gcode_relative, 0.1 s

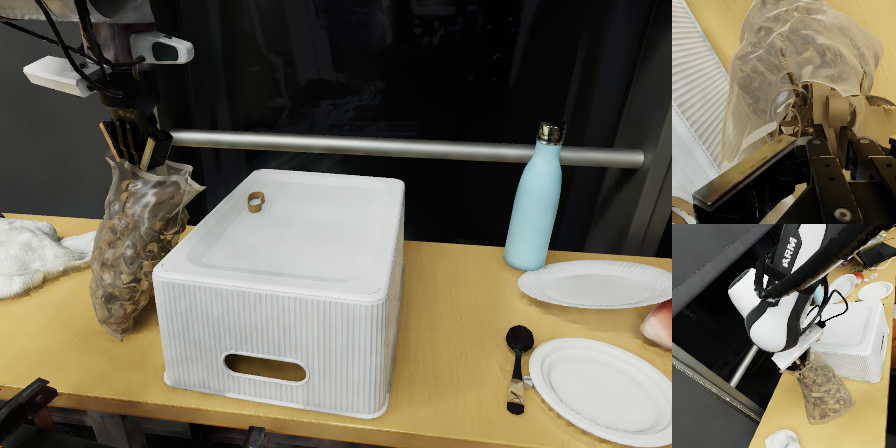R 614 183 192, -2 2 -100, 34 94 2, 14. Camera 88 -268 443, 86 25 -45, 29 -96 1

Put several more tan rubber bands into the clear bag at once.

G91 G1 X0.0 Y0.0 Z0.0 A0.0 B0.0 C0.0 S42.6
